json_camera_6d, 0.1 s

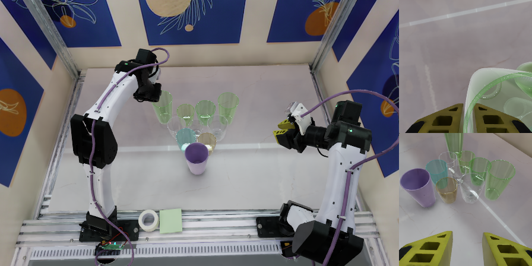R 239 -9 784, -67 -17 72, 60 -69 40, 25. L -183 -137 1015, 7 18 98, 99 13 -10, 6. Camera 948, -2 -51 -86
{"right": {"position": [0.239, -0.009, 0.784], "rotation": [-0.431, -0.703, -0.566, 0.603, -0.691, 0.398], "gripper": 0.025}, "left": {"position": [-0.183, -0.137, 1.015], "rotation": [0.145, -0.975, 0.166, 0.987, 0.130, -0.095], "gripper": 0.006}}

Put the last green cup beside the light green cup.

{"right": {"position": [0.239, -0.009, 0.784], "rotation": [-0.431, -0.703, -0.566, 0.603, -0.691, 0.398], "gripper": 0.025}, "left": {"position": [-0.179, -0.133, 1.022], "rotation": [0.148, -0.972, 0.180, 0.985, 0.129, -0.111], "gripper": 0.000}}
